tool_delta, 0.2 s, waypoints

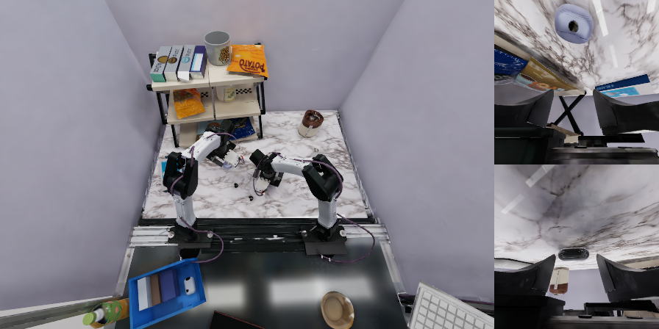R 127 939 501, 9 96 27, -92 -2 38, 88. L -169 856 565, -12 96 23, -51 14 -85, 81. Camera 964, 0 87 49, 100 0 0

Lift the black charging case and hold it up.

R503492511503501498501 L500500500500500500501
